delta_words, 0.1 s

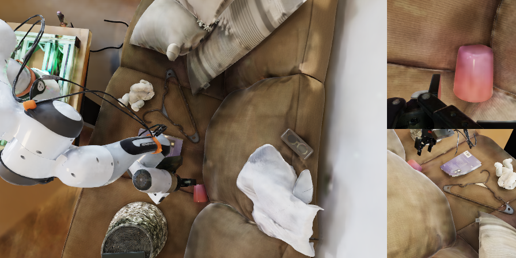R -36 1147 -71, 40 91 -8, 91 -40 7, 78. Camera 1406, 0 99 15, 100 0 0

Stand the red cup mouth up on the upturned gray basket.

R right 15 down 8 near 31 cw 1 tipright 2 close 1
